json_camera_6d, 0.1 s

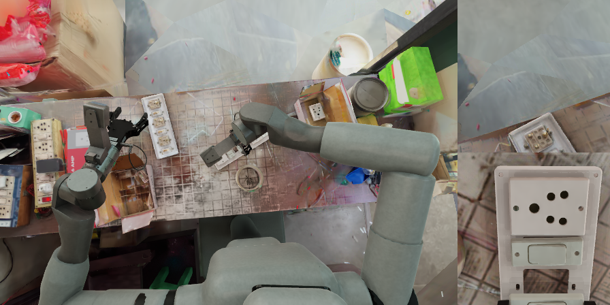R 35 -31 882, -8 14 99, -53 -85 8, 56. L -279 -110 743, 17 -74 66, 98 21 -1, 70. Camera 927, 1 -10 -100
{"right": {"position": [0.035, -0.031, 0.882], "rotation": [-0.846, 0.514, -0.140, -0.527, -0.846, 0.082], "gripper": 0.056}, "left": {"position": [-0.279, -0.110, 0.743], "rotation": [0.135, -0.643, -0.754, 0.977, 0.215, -0.009], "gripper": 0.070}}

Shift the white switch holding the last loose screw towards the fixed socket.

{"right": {"position": [0.034, -0.031, 0.889], "rotation": [-0.847, 0.514, -0.139, -0.526, -0.846, 0.081], "gripper": 0.045}, "left": {"position": [-0.279, -0.110, 0.743], "rotation": [0.135, -0.643, -0.754, 0.977, 0.215, -0.009], "gripper": 0.070}}
